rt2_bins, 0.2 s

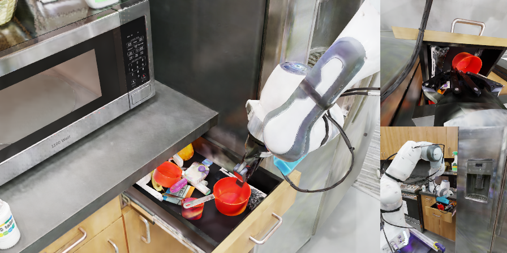R 569 25 -44, 17 17 -97, -19 97 14, 6. Camera 101 603 720, 59 -51 -63, -66 -75 0

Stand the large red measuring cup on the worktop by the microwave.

0 151 137 155 129 128 128 255
